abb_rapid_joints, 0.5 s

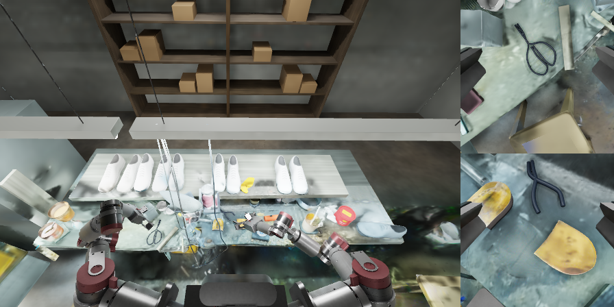R joints 140 -77 -132 -87 31 71 27, 451 -47 137, 53 46 -71, 59 -80 -8, 82. L joints 32 48 -66 -123 -71 129 -29, 370 454 301, 27 -2 -96, -64 -75 -17, 82. Camera -71 21 1292, 68 -1 -73, 0 -100 1
T_ROB_R: MoveAbsJ [140.0,-76.5,-131.8,-87.4,30.8,70.6,27.2], vmax, fine, tool0;
T_ROB_R: g_MoveTo 82.2;
T_ROB_L: MoveAbsJ [31.7,48.0,-65.5,-122.6,-71.5,129.0,-28.9], vmax, fine, tool0;
T_ROB_L: g_MoveTo 82.1;

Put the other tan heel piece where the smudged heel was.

T_ROB_R: MoveAbsJ [148.1,-97.2,-139.3,-47.4,26.4,47.6,26.2], vmax, fine, tool0;
